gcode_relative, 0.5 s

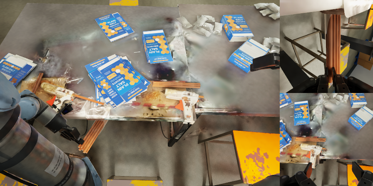R 371 -362 405, 45 0 -89, 0 -100 -1, 87. L 270 278 -18, -42 -63 -65, -8 -69 72, 11. Camera 77 10 770, 50 -2 -86, -1 -100 1

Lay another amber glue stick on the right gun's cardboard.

T2 G91 G1 X-0.2 Y-0.8 Z-0.5 A0.2 B-0.2 C0.0 S0.0
